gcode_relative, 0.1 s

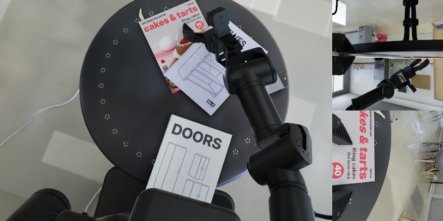R 682 70 13, 58 57 -59, 67 -74 -5, 86. L 69 74 6, 86 -50 -4, 3 -2 100, 4. Camera 154 34 1048, 19 5 -98, 26 -97 0

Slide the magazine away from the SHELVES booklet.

T1 G91 G1 X-2.8 Y1.1 Z-1.7 A-0.2 B-0.5 C0.5 S85.0
T2 G91 G1 X0.5 Y0.8 Z13.2 A0.1 B0.2 C-0.1 S0.0
